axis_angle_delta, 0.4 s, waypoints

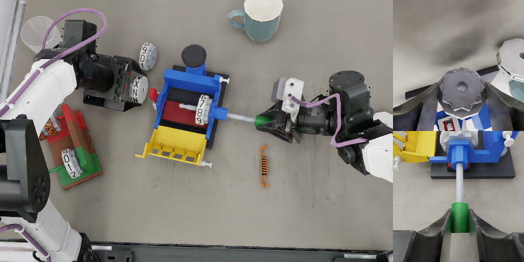R 299 -63 81, 21 92 -34, 98 -22 1, 22. L 389 217 45, 25 -26 -93, 94 -19 30, 62. Camera 14 6 891, 31 8 -95, 3 -100 -7

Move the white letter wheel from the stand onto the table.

right position: 0.0 0.0 0.0; gripper: 1.8
left position: 0.0 0.0 -1.1; rotation: -0.12 0.97 -0.19 1.4; gripper: 5.1
